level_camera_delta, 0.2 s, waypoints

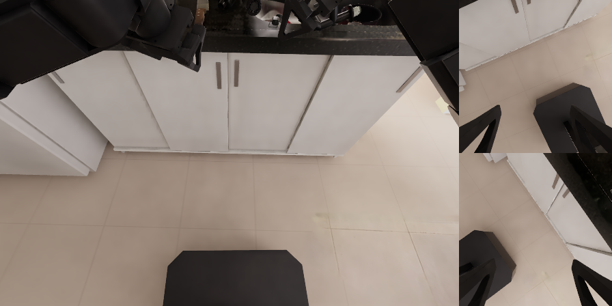R 133 229 437, -38 88 29, 60 -1 80, 84. L -97 241 342, 15 93 34, 91 0 -41, 81. Base. Camera 546, 0 86 50, 100 0 0

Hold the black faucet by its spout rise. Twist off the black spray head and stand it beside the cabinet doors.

R500500499501499501499 L501499500500499500499 B510497500
